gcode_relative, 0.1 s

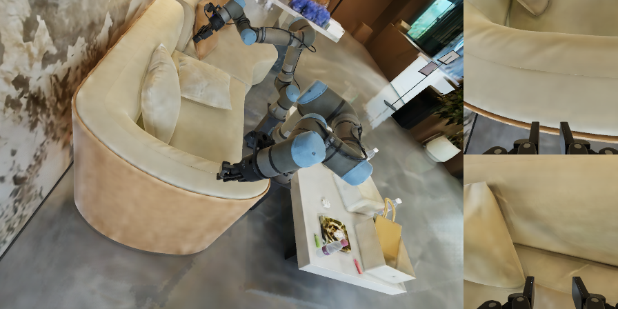R 745 -84 723, 46 45 -77, 35 -88 -31, 41. L 475 788 771, 31 -23 -92, -93 -28 -24, 22. Camera 666 1246 1328, -25 -69 -68, -89 -10 44

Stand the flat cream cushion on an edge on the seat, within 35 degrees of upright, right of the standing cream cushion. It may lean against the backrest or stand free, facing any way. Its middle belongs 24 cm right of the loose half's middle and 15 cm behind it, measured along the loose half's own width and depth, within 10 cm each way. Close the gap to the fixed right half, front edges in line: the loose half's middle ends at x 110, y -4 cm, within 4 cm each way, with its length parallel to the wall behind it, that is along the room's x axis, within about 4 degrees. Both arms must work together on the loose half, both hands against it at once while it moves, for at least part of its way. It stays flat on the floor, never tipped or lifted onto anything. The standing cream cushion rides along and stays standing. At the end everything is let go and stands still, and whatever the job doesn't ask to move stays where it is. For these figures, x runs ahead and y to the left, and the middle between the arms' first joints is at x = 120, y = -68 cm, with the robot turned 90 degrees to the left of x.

T1 G91 G1 X-3.0 Y-3.8 Z3.6 A-0.2 B-0.6 C0.6 S41.3
T2 G91 G1 X0.3 Y-3.1 Z1.6 A-0.4 B-0.2 C0.9 S22.7
